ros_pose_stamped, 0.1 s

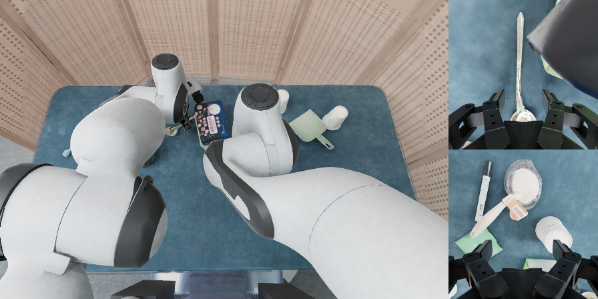R 481 -81 154, 0 0 -100, -35 94 0, 80. L 657 145 31, -1 2 -100, -78 -63 0, 50. Camera 230 -18 856, 36 0 -93, 2 -100 1
right_pose: {position: {x: 0.4810, y: -0.0806, z: 0.1535}, orientation: {x: 0.178, y: -0.984, z: 0.000, w: 0.000}}
right_gripper: {position: 0.0800}
left_pose: {position: {x: 0.6574, y: 0.1451, z: 0.0312}, orientation: {x: -0.902, y: 0.431, z: 0.010, w: 0.006}}
left_gripper: {position: 0.0500}

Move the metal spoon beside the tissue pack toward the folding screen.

right_pose: {position: {x: 0.4810, y: -0.0806, z: 0.1535}, orientation: {x: 0.177, y: -0.984, z: 0.001, w: 0.001}}
right_gripper: {position: 0.0801}
left_pose: {position: {x: 0.6683, y: 0.1436, z: 0.0221}, orientation: {x: -0.901, y: 0.433, z: 0.000, w: 0.002}}
left_gripper: {position: 0.0502}
